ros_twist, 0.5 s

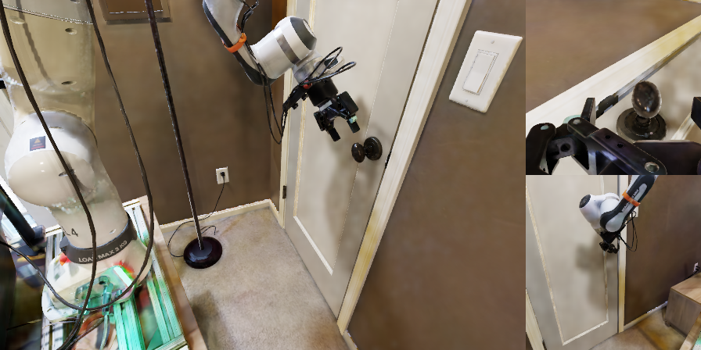R 622 -56 935, 17 -67 -72, 11 74 -66, 89. Camera 98 -499 1285, 40 70 -59, 86 -51 -1

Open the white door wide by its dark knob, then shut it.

twist: {linear: {x: 0.015, y: -0.023, z: -0.048}, angular: {x: -0.01, y: 0.00, z: 0.00}}
gripper: {position: 0.089}
